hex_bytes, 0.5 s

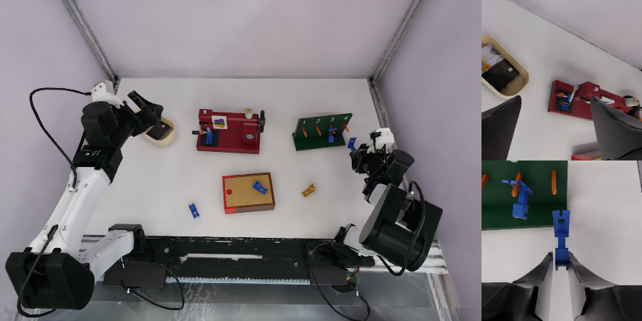R 383 785 454, -8 35 93, 100 1 9, 14. L -285 616 497, 11 30 95, 86 -51 6, 82. Camera 874, -1 88 48, 100 1 0

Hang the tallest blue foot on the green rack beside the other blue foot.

8017FD8A08007F980FFFF800800800800800800000
